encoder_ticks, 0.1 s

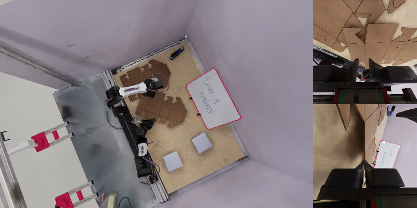R joints 75 108 37 39 30 -66, 216 59 47, 67 58 -46, 43 20 88, 2. L joints -8 96 74 -68 0 -55, 270 237 104, -2 0 -100, 73 -69 -2, 36. Camera 236 43 1490, 4 8 -100, 89 -45 0
2897,3275,2474,2496,2384,1296,2,1957,3146,2893,1271,2048,1427,36

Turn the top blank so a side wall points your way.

2846,3184,2378,2542,2338,1298,0,1984,3096,2870,1284,2105,1459,36
